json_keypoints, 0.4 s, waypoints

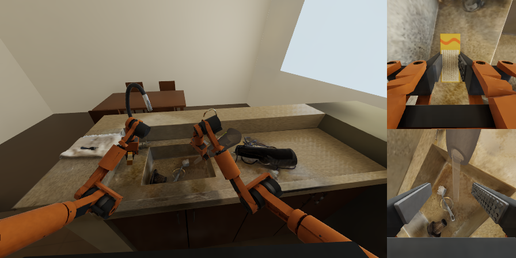R 609 -52 230, 49 -7 -87, -70 -62 -34, 72. L 623 387 200, 22 35 -91, 32 -91 -27, 25. Base. Camera 53 0 792, 83 -2 -56, -3 -100 -1
{"right": {"points": [550.4, -43.3, 334.7, 641.2, -23.1, 246.0, 576.5, -80.2, 214.4]}, "left": {"points": [597.5, 344.9, 309.8, 630.5, 366.8, 194.3, 616.2, 407.4, 206.6]}, "base": [0.0, 0.0, 0.000]}

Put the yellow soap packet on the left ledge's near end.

{"right": {"points": [550.4, -43.4, 334.7, 641.2, -23.1, 246.1, 576.6, -80.1, 214.4]}, "left": {"points": [556.6, 382.9, 398.0, 568.0, 368.0, 277.8, 568.4, 407.9, 279.5]}}
